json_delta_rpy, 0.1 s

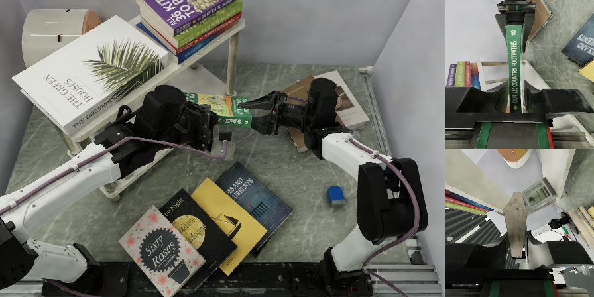R 343 -74 259, 27 96 -11, -55 6 -84, 28. L 313 13 285, 55 -70 -44, -56 8 -83, 28. Camera -180 6 957, 52 -4 -86, -1 -100 4

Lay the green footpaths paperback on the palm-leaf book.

{"right": {"rotation": {"roll": 0.0, "pitch": 0.0, "yaw": -0.2}, "grip": 0.20}, "left": {"position": {"x": -0.4, "y": -1.3, "z": 0.0}, "rotation": {"roll": 0.0, "pitch": 0.0, "yaw": -0.5}, "grip": 0.20}}
